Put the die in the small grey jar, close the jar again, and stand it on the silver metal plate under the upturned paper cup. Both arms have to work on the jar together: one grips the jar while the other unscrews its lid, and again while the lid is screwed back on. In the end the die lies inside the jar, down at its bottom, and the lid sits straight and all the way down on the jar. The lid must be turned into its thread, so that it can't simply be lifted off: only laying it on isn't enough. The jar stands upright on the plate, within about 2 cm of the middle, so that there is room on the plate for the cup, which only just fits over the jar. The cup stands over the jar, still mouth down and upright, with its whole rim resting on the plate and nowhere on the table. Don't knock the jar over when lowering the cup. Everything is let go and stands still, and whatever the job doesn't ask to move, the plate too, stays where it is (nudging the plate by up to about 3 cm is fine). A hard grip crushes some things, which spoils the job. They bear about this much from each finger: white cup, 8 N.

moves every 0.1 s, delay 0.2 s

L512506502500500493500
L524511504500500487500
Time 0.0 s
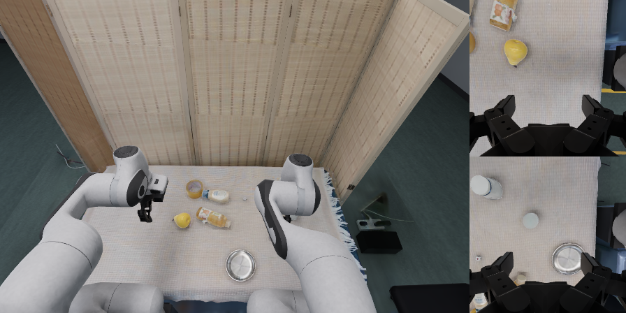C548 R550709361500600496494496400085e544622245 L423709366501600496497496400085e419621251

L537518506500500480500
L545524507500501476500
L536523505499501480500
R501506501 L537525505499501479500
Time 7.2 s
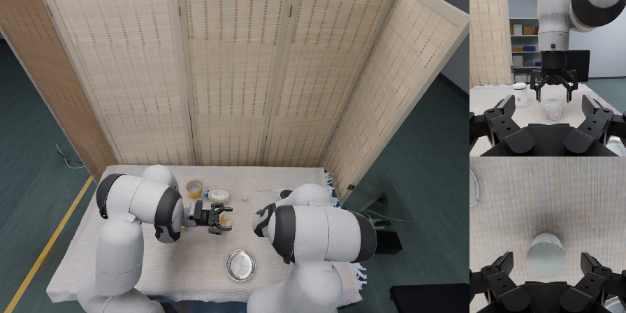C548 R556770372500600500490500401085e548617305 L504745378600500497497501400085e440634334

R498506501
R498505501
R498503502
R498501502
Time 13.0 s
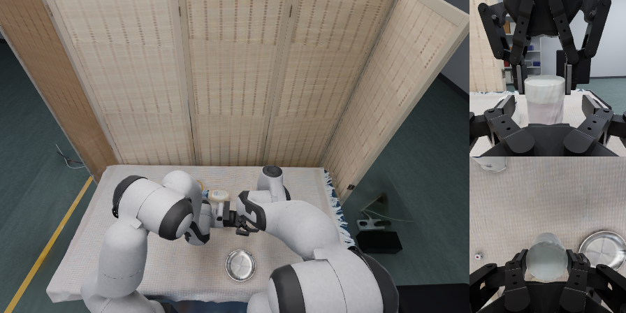C548 R535738376499600500489500401048e544614275 L535742375600501496495501400085e450634329

L506510506
L506510506
L505509505
L504507503
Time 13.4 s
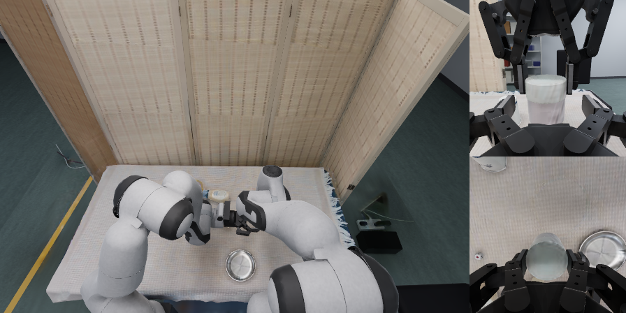C548 R535738376499600500489500401048e544614275 L536743376600501496496500400085e450635330

L501504502
hold
L498497501
L497496501
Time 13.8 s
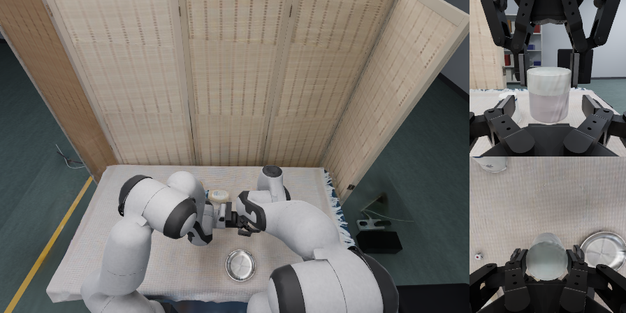C548 R535738376500600500489500401048e544614275 L537746376600501496496499400085e452636332

L498496500
L498496499
L499496498
L499496497
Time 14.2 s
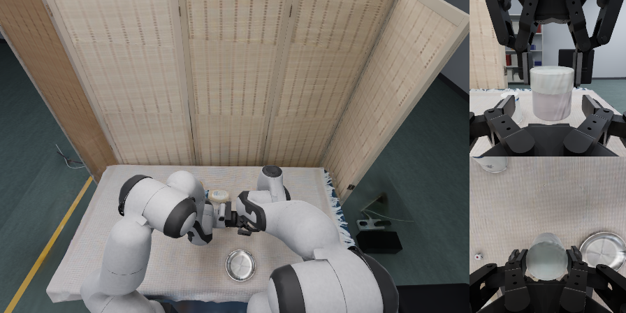C548 R535738376500600500490500401048e544614275 L537746377600501497497499400085e452637332

L499496497
L499497498
L498497498
L498498498
L498498498
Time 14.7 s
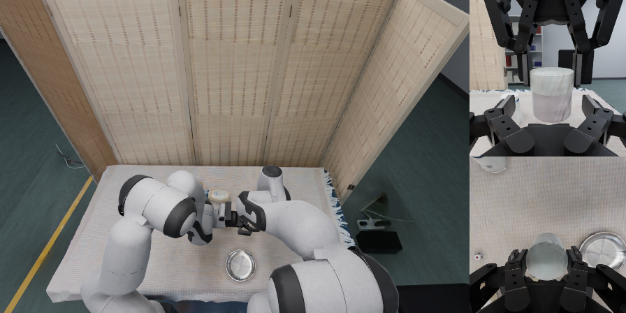C548 R535738376500600500490500401048e544614275 L537745377600501497497500400085e451637332

L498499498
L498500498
L498500498
L499500498
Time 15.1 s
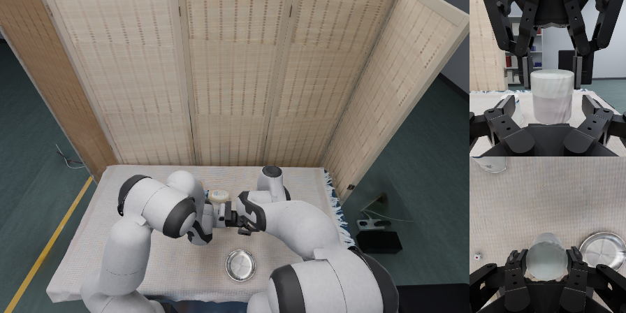C548 R535738376500600500490500401048e544614275 L537745377600500497497500400085e451636332

hold
hold
hold
hold
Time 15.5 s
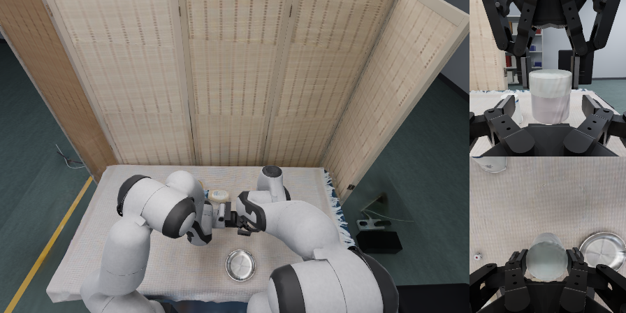C548 R535738376500600500489500401048e544614275 L537745376600500497497500400085e451636332

L502501499
L504501498
L504501498
L503501499
L503501499500500500460
L502501500500500500460
L502501500500500500460
L502501500500500500460
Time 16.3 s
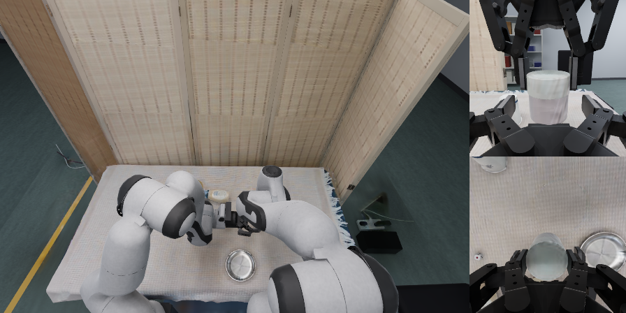C548 R535738376500600500489500401048e544614275 L537745376600500497497500400070e451636332

L501501501500500500460
L501501501500500500460
L501501500500500500460
L501501500500500500460
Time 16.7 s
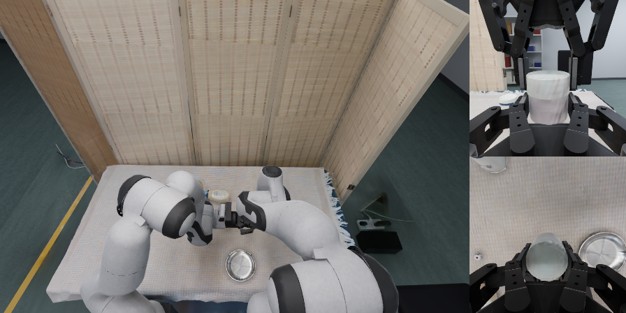C548 R535738376500600500489500401048e544614275 L537745376600500497497500400045e451636331

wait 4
R500499500500484500490
R500499500500468500490
R500499500500447500490
R500499500500434500490
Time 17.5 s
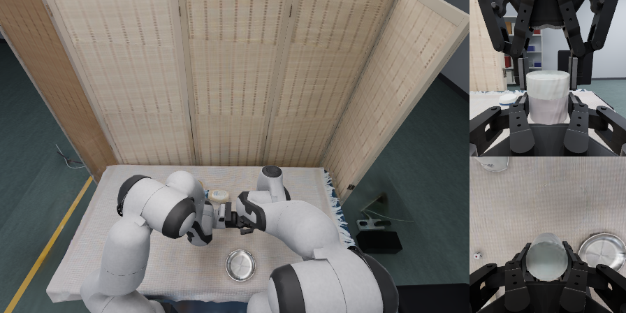C548 R535738376500600500500500400048e544614275 L537745376600500497497500400045e451636331

R500499500500426500490
R500499500500423501490
R500499500500423501490
R500498500500424501490
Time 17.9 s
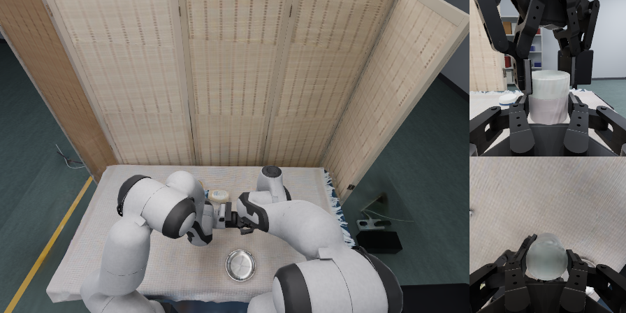C548 R535738376500600500564499423048e546614276 L537745376600500497497501400045e451636331

R500496500500446500490
R499493500500469500490
R499487500500485500490
R499483500500492500490
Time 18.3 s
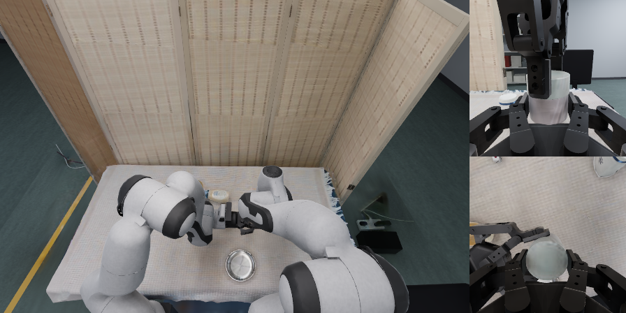C548 R535739376500600499596500473048e549614276 L537745376600501497497500400045e451636331

R499480500500495501490
R499478500500496501490
R499477500500496501490
R499478500500497501490
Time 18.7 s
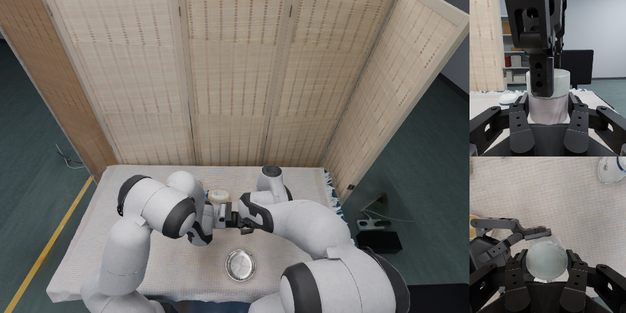C548 R535737376501600499597499476048e549614275 L537745376600500497497501400045e451636331

R499478499500497501490
R499480500500497501490
R499483500500497501490
R499486499500497501490
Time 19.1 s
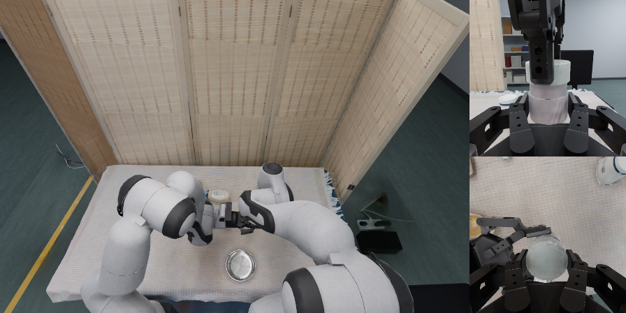C548 R535734376501600499597499477048e550614273 L537745376600500497497501400045e451636332

R499489499500497501490
R499491497500497501490
R499492496 L499499503
R498494496 L499499503
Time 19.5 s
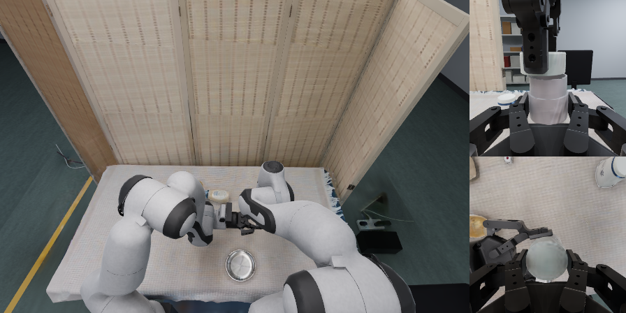C548 R535732377500600500597500478048e550614272 L538745375600500496496500400045e452636332

R498496497 L499499503
R498499498 L499499503
L499499503
R500503499 L499499502
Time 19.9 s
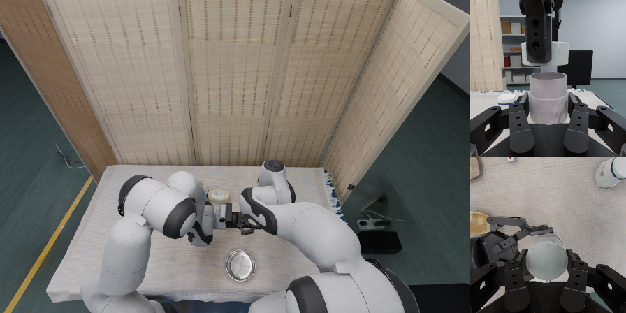C548 R535730376500600500598500479048e551615270 L538745375600500496496500400045e452636332

R500503499
R500503499
R500503499
R500503500
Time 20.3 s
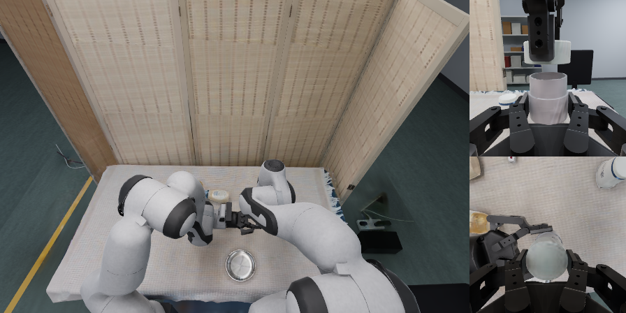C548 R535730376500600500598500479048e551615270 L538745376600500497497500400045e451636332

R500503500
R500502501
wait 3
R501492509
R503482515
R506484530
R509488542
R511495549
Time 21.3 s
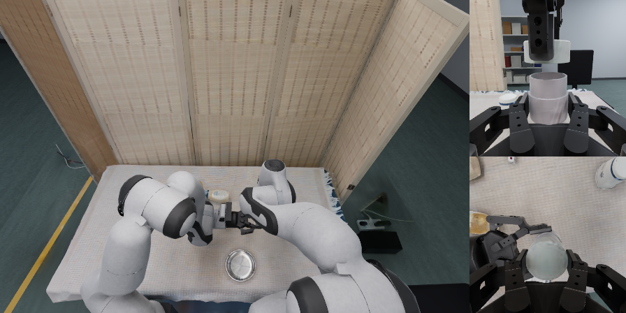C548 R536728378499600501598501479048e551614271 L537745376600500497497500400045e451636332

R511505553497500499490
R510512555496500499490
R509516557497501500490
R505513545
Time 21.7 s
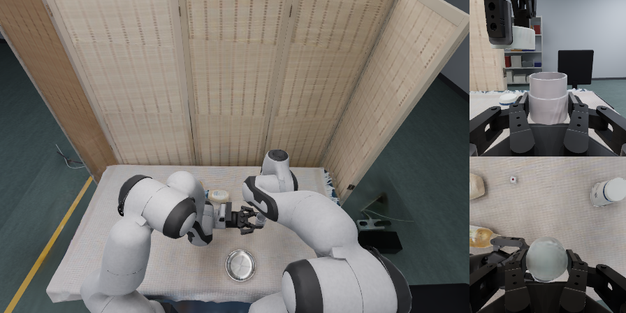C548 R540727390501600502598500480048e549614280 L537745376600500497497500400045e451636332

R504519542
R503524539
R504529541
R503523533
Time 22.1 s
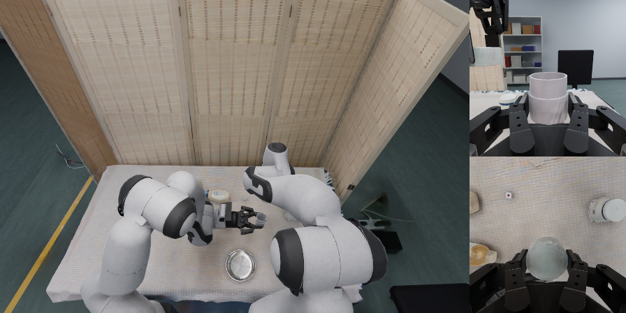C548 R542732401501600501598499480048e546615294 L537745376600500497497500400045e451636332

R502529528
R501535523
R500541521
R500533517
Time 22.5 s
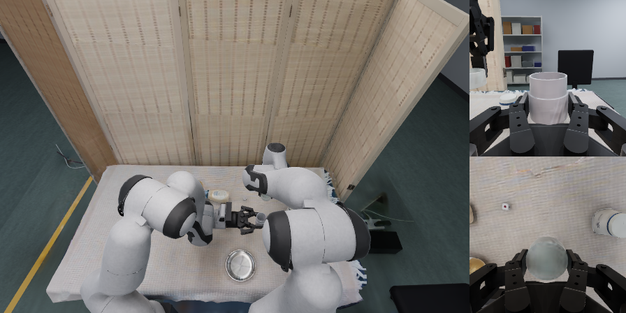C548 R544741407502600500598499480048e543618305 L537745376600500497497500400045e451636332

R500535514
R498537512
R497542511
R497534510
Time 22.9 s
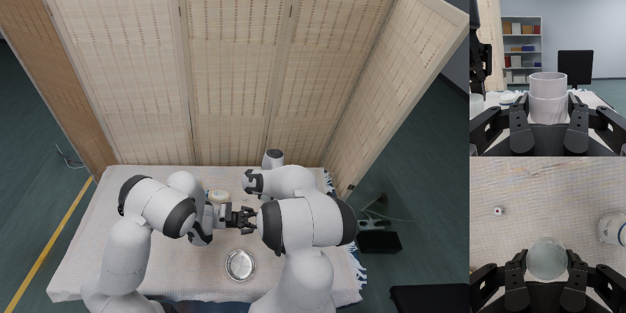C548 R545752409502600500598498480048e541621314 L538745376600500497497500400045e451636332

R497538508
R497538508
R496537509
R496535509
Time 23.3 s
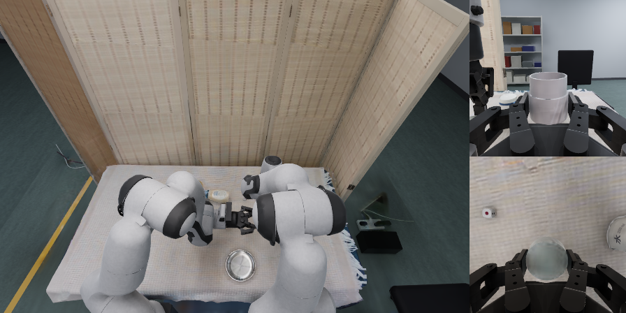C548 R545764409502600500598498480048e540625321 L537745376600500497497500400045e451636332

R496524509
R496520510
R496516511
R496514511
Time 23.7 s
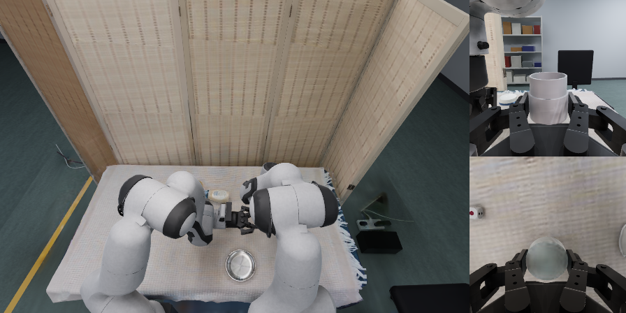C548 R545773409502600499598498480048e539628327 L537745376600500497497500400045e451636332

R496514510
R496513510
R496512510
R496512510
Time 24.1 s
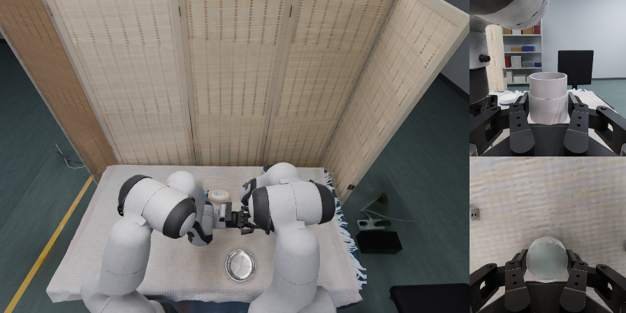C548 R545776409502600499598498480048e539630330 L537745376600500497497501400045e451636332

R496512510
R496510510
R495507510
R495504510
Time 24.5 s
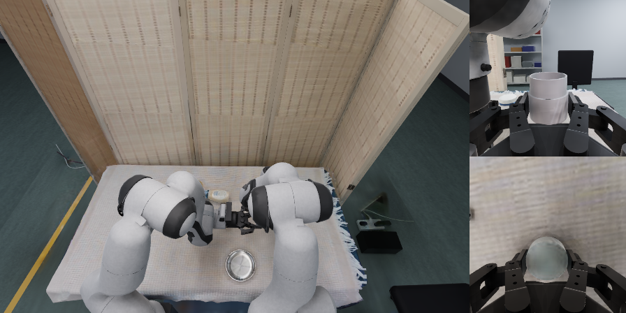C548 R545779409502600499598498480048e538632331 L537745376600500497497501400045e451636332

R495502510
R496502510
R496502510
R497502508
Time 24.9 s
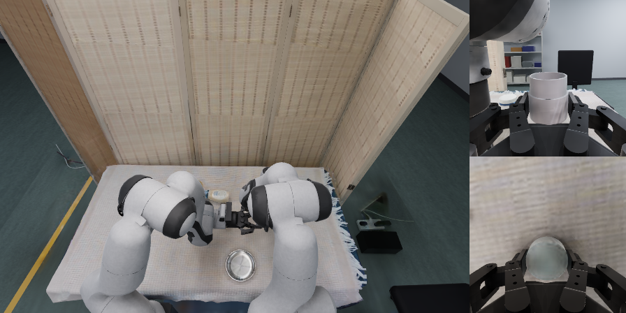C548 R545780409502600499598498480048e538633332 L537745376600500497497501400045e451636332

R498502506
R499502503
hold
hold
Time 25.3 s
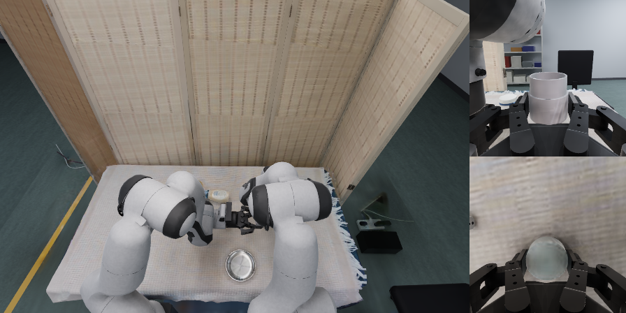C548 R544780411500600500598500479048e539633333 L537745376600500497497500400045e451636332

hold
hold
R500499499499499500532
R500499499499499500532
R500499499499499500532
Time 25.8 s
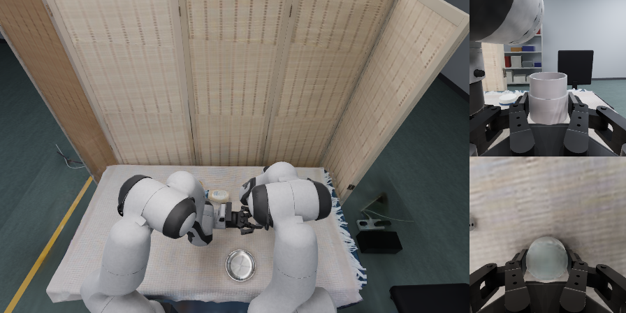C548 R544781411500600500598500479048e539634333 L537745376600500497497500400045e451636332

R500499499499500500525
R500499499499500500513
hold
hold
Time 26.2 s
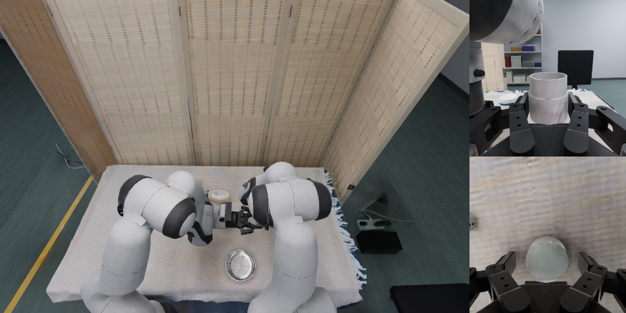C548 R544781411500600500598500479080e539634333 L537745376600500497497500400045e451636332

hold
hold
hold
hold
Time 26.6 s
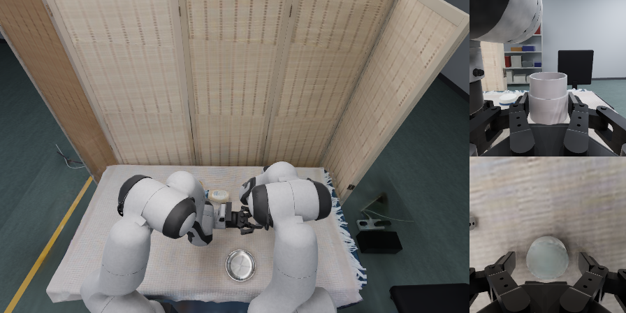C548 R544780411500600499598500479080e539633333 L537745376600500497497500400045e451636332

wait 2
R500487499
R500474500500498499500
R486463508501497499500
R473454516501495499500
R463462521501494499460
R460474521500495498460
R465488519500496497463
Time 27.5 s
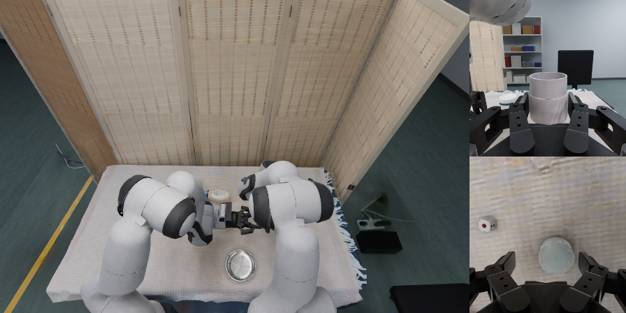C548 R538771416498600500599502483078e538631330 L537745376600500497497500400045e451636332

R473497516500497496477
R485502511500499496491
R490505510500499496500
R492505510500499496500
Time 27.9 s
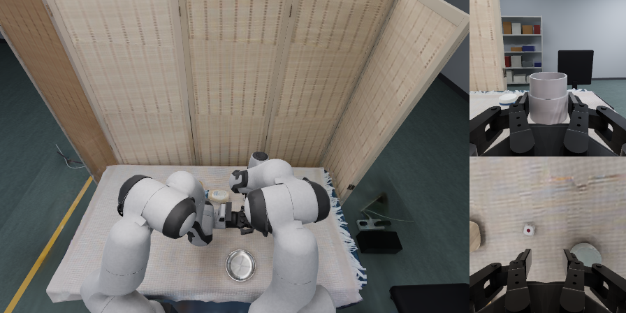C548 R527766421497600500599503487040e535631330 L537745376600500497497500400045e451636332

R491504510500499496500
R491503510500500496500
R491502509500500497500
R492502508500500497500
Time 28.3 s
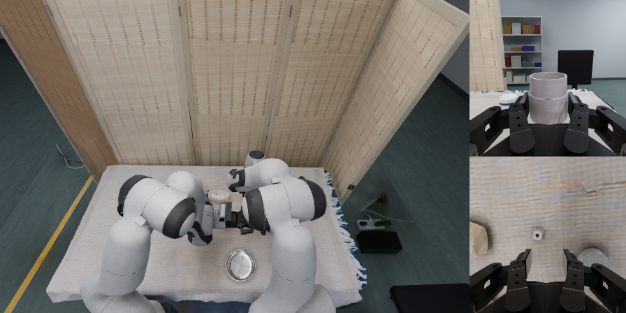C548 R524767423497600499599503488040e534632331 L537745376600500497497500400045e451636332

R493502507500500497500
R493502507500500496500
R495502506500500496500
R497502504501500496500
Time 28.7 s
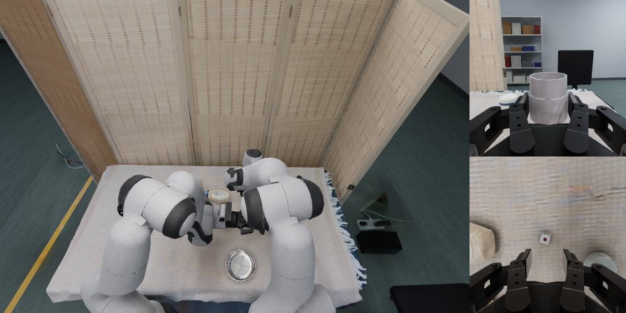C548 R522767425497600499599503489040e533633332 L537745376600500497497500400045e451636332

R500502503501500496500
R502502502501500496500
R502501502501501496500
R502501502501501496500
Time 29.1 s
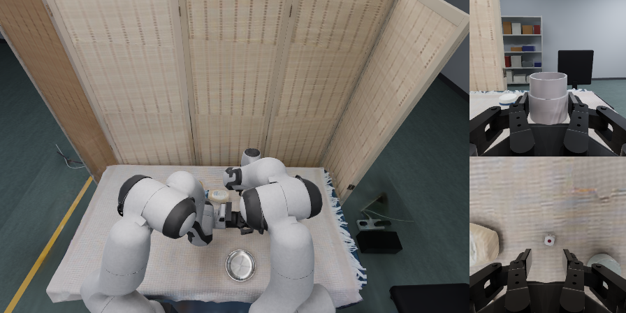C548 R520767425497600499599503489040e533634333 L537745376600500497497500400045e451636332

R501501502
R501501502
R501501502
R502501502
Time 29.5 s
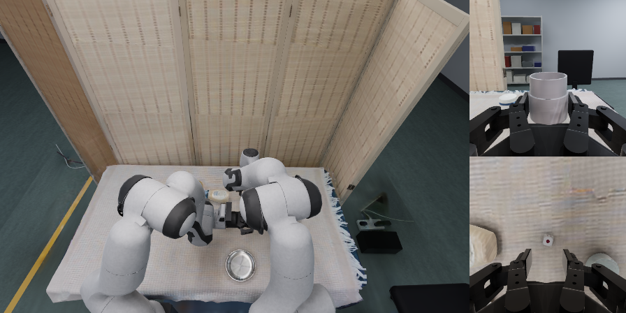C548 R521767425500600499599500489040e533634333 L537745376600500497497500400045e451636332

R502501502
hold
hold
hold
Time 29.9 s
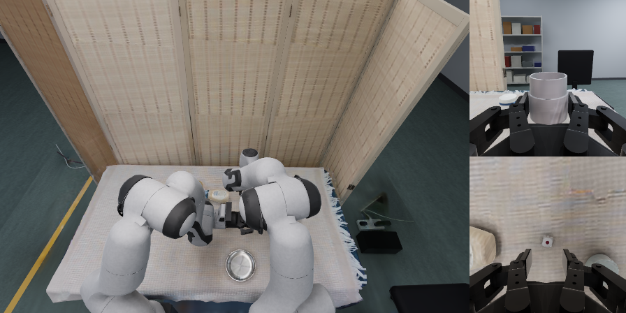C548 R521768426501600500599499488040e532634333 L537745376600500497497500400045e451636332

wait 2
R500506501500506501500
R500512503500512501500
R500517503500516501500
R499520503499517501500
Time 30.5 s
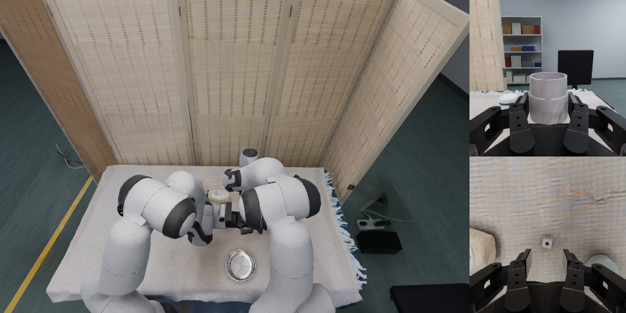C548 R521769426501600500599499484040e532635334 L537745376600500497497500400045e451636332

R498517503499514501500
R497514503499509502500
R496511502500505502500
R496509502500503503500
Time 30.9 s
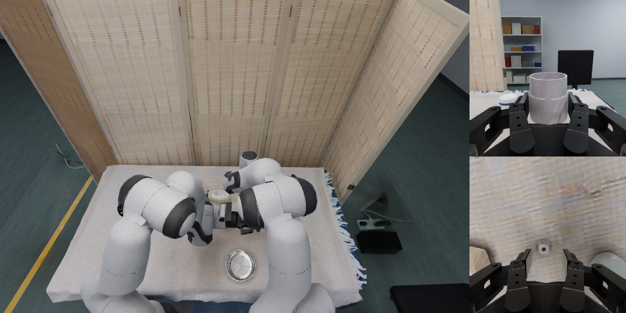C548 R522774427502600500596497471040e531637336 L537745376600500497497500400045e451636332

R496509501500503503500
R496509500500502503500
R496509500500502503500
R495507500500502503500
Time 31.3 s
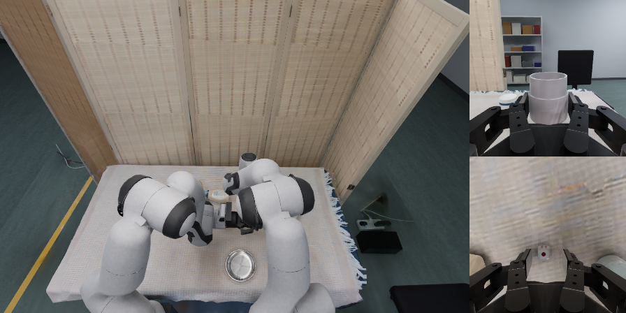C548 R522777427503600500596497471040e530639338 L537745376600500497497500400045e451636332

R495504500500502503500
R495501500499502503500
R495500500499502503500
R495499500499502503500
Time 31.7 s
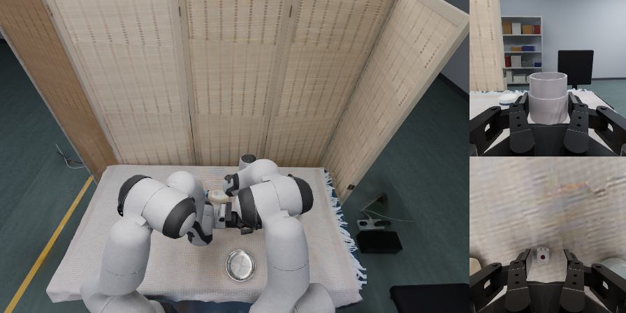C548 R522778427503600500596497471040e530640339 L537745376600500497497500400045e451636332

R495500499499502503500
R495500499499502503500
R496500499
R498500499
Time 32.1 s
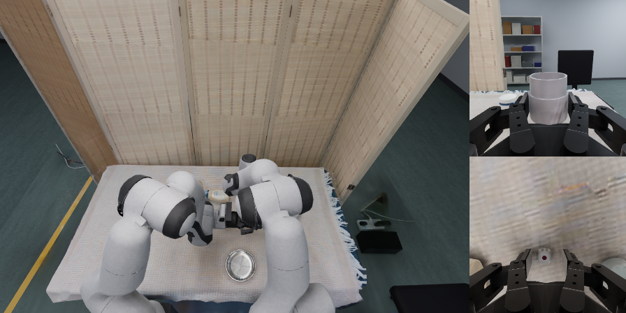C548 R522778427502600500595499469040e530640339 L537745376600500497497500400045e451636332

hold
hold
hold
hold
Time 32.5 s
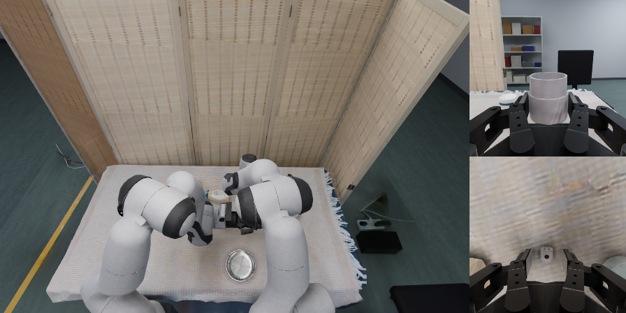C548 R521778427500600500595499468040e530640339 L537745376600500497497500400045e451636332

R500500500500500500460
R500500500500500500460
R500500500500500500463
R501500500500500500477
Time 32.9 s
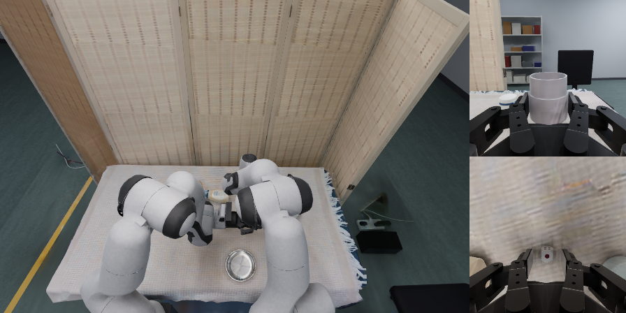C548 R521778427500600499595499469023e530640339 L537745376600500497497500400045e451636332

R501500500500500500485
R501500500500500500485
R501500500500500500485
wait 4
R500487500
R500475500
R500453499500498500490
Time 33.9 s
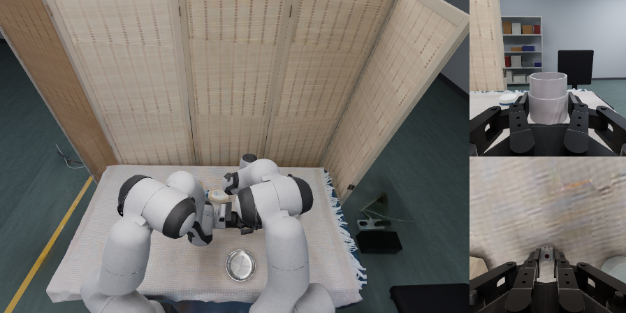C548 R521778427500600499595500469015e530640338 L537745376600500497497500400045e451636332

R501433498
R503418496501497500490
R505411494501497499490
R509412485501497498490
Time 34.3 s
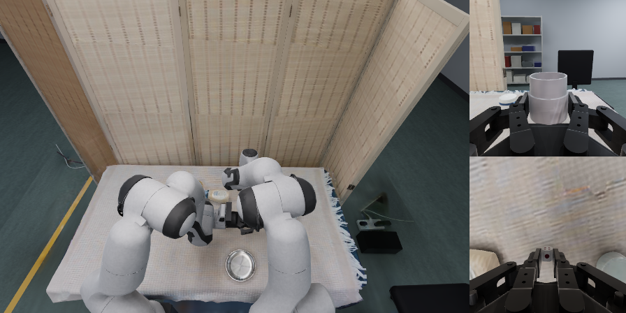C548 R520766429498600499595501470015e532635333 L537745376600500497497500400045e451636332

R513417476501497497490
R518431459501497496490
R522444443501497496490
R524464434500497496490
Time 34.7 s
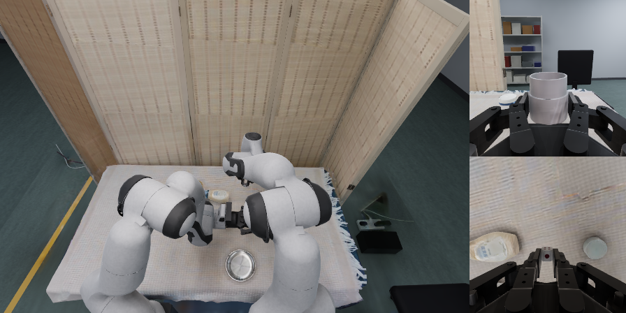C548 R520740427497600499596503472015e536625321 L537745376600500497497500400045e451636332

R525478430500497497490
R524487432501498497490
R520493447501498497490
R519495449502498497490
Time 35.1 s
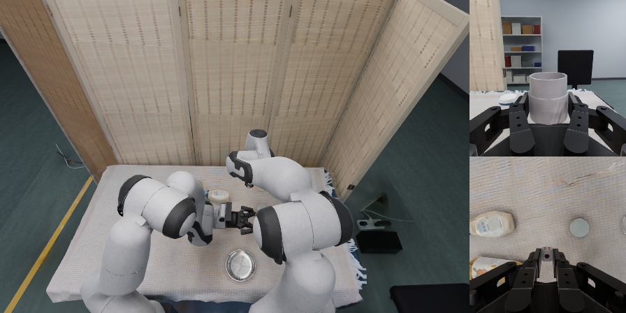C548 R524731412497600498597502474015e540618306 L537745376600500497497500400045e451636332

R519495450502498497490
R521495446502498497490
R518496455503498497490
R519495452503498497490
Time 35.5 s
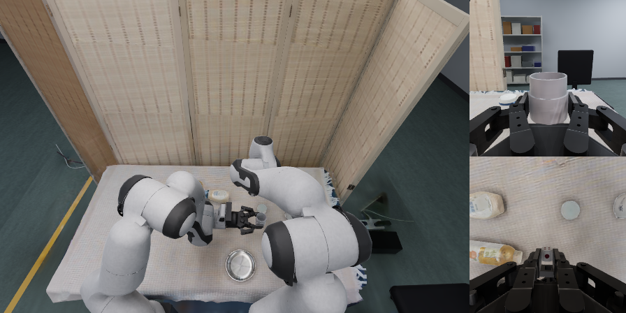C548 R527729400498600497597502475015e543615295 L537745376600500497497500400045e451636332

R518496452503497497490
R518497453503497497490
R516498455503498498490
R514498464503498498490
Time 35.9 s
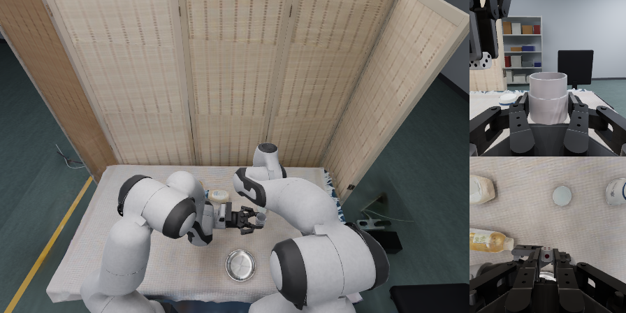C548 R531728390498600497597501476015e546614285 L537745376600500497497500400045e451636332

R512503470503498498490
R511507475503498498490
R510511479502498497490
R510512482502499497490
